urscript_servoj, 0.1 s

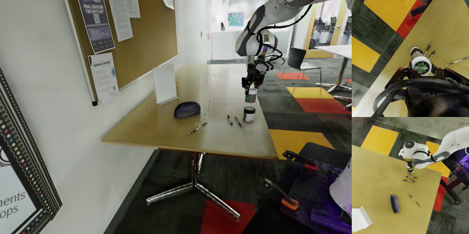R joints -26 38 -17 -96 15 133 -29, 524 -440 179, 1 0 -100, 36 93 1, 61. Camera 82 571 563, 66 -61 -45, -70 -71 -6
servoj([-0.4454, 0.6600, -0.2976, -1.6677, 0.2643, 2.3197, -0.5132])
rq_move(84)

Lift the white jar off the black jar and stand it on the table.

servoj([-0.4431, 0.6774, -0.3010, -1.6492, 0.2605, 2.3158, -0.5021])
rq_move(197)
